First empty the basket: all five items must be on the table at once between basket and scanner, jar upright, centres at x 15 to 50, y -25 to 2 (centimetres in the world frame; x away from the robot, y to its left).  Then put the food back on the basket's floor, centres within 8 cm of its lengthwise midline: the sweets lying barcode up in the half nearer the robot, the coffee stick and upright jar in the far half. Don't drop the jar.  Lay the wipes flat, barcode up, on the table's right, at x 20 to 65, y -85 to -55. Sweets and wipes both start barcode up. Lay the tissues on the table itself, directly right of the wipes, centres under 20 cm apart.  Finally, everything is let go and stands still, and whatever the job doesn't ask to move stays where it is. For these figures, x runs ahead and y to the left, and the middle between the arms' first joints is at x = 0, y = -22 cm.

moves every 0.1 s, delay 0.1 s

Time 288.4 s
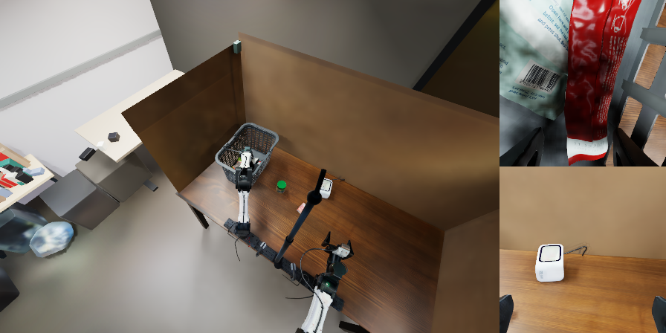C555 R622770315542499591591502458104 L511810438534594497589467470046

L503503498499500500492
L502502499499500500492
L502500500499499500492
L501500500499499500492
L501499500500499500492
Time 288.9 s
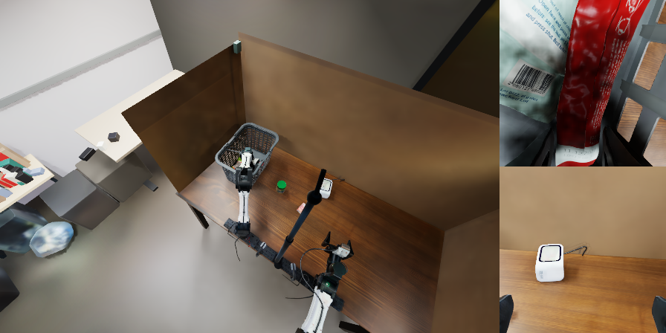C555 R622770315542499591591502458104 L511811437534594497589466470031

L500499501500499500492
L500498501500499500492
L500490505503499500492
L499482510505499500495
L499476512507500500495
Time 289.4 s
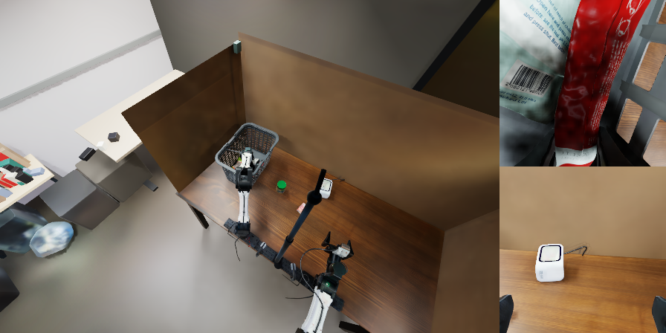C555 R622770315542499591591502458104 L512811438535594497589466470027

L498469516509500500506
L494468510505500500500
L491466505503500500500
L488464502501500500500
L486463499500500500500
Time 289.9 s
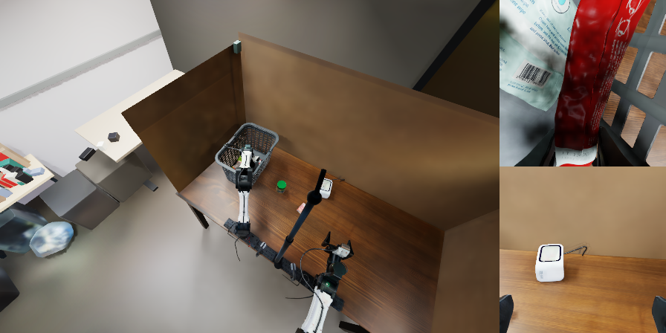C555 R622770315542499591591502458104 L511803438534594495589466471027

L487472504
L489484507504500500500
L492491505503501500500
L493493504
L493493505503501500500
